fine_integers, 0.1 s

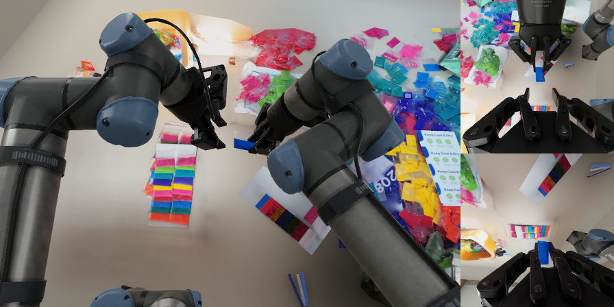R 431 73 362, -11 43 -90, -96 -27 -1, 25. L 413 150 408, 9 -44 -89, -98 -20 0, 53. Camera 62 44 996, 46 11 -88, 23 -97 0
43055,7314,36189,-22391,16956,5112,2510,41275,14993,40760,21654,-17724,5228,5338

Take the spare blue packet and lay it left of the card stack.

42334,10499,38315,-21566,17563,5499,30,41274,15007,40753,21655,-17730,5233,5360
